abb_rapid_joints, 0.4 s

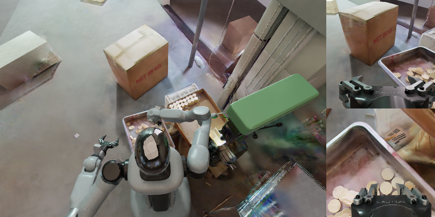R joints 12 72 -73 86 155 11 71, 445 -1 613, 13 -6 -99, -41 -91 0, 41. L joints 133 -53 -70 -136 -45 17 9, 299 331 784, 79 -20 -58, -24 -97 0, 101. Camera -144 -34 2044, 46 -2 -89, -5 -100 -1
T_ROB_R: MoveAbsJ [11.7,72.3,-72.7,86.4,155.3,10.6,71.1], vmax, fine, tool0;
T_ROB_R: g_MoveTo 41.5;
T_ROB_L: MoveAbsJ [133.2,-52.9,-69.5,-135.9,-45.5,17.1,8.7], vmax, fine, tool0;
T_ROB_L: g_MoveTo 101.0;

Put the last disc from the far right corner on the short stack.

T_ROB_R: MoveAbsJ [10.8,72.3,-72.4,85.0,154.7,9.9,70.6], vmax, fine, tool0;
